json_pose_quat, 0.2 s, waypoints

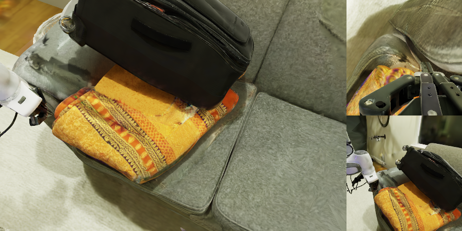R 519 236 124, 23 5 -97, 77 60 21, 0. Camera 319 -344 840, 46 25 -85, 47 -88 0
{"arm": {"position": [0.519, 0.236, 0.124], "rotation": [0.094, 0.439, 0.891, 0.072], "gripper": 0.000}}

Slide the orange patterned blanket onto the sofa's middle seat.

{"arm": {"position": [0.522, 0.230, 0.099], "rotation": [0.098, 0.445, 0.887, 0.071]}}
